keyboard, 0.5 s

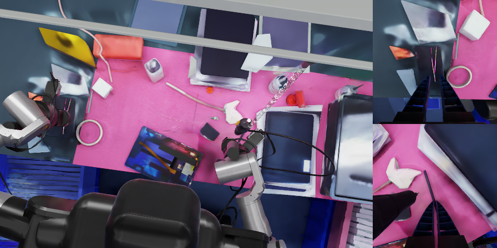R 183 1400 110, 13 95 30, 70 12 -71, 5. L -429 1337 210, 2 99 14, 99 0 -11, 23. Camera 1417, 0 99 14, 100 0 0

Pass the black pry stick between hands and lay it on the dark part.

R> a2 f3 w1 z18
